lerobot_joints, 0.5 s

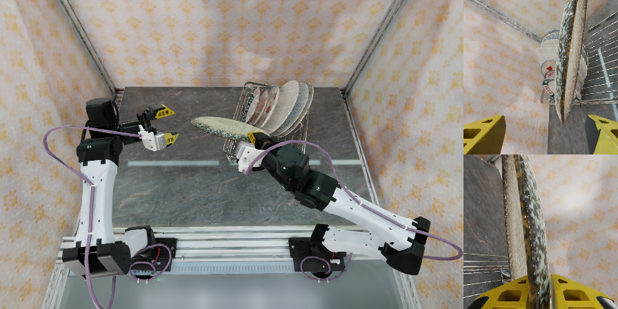R joints 57 59 57 -10 25 -55, 249 -46 348, 83 53 -19, 41 -35 84, 10. L joints 10 66 74 -41 69 88, 279 178 374, 41 -89 -21, -57 -7 -82, 58. Camera -153 21 971, 49 -2 -87, -1 -100 2
{"right_j1.pos": 56.6, "right_j2.pos": 58.6, "right_j3.pos": 57.4, "right_j4.pos": -10.0, "right_j5.pos": 24.5, "right_j6.pos": -54.6, "right_grip.pos": 10, "left_j1.pos": 9.9, "left_j2.pos": 66.1, "left_j3.pos": 74.2, "left_j4.pos": -40.6, "left_j5.pos": 68.7, "left_j6.pos": 88.2, "left_grip.pos": 62}

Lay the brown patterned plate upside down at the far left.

{"right_j1.pos": 56.6, "right_j2.pos": 58.4, "right_j3.pos": 57.6, "right_j4.pos": -6.7, "right_j5.pos": 24.5, "right_j6.pos": -54.6, "right_grip.pos": 0, "left_j1.pos": 2.9, "left_j2.pos": 60.2, "left_j3.pos": 61.0, "left_j4.pos": -21.9, "left_j5.pos": 61.7, "left_j6.pos": 76.8, "left_grip.pos": 62}
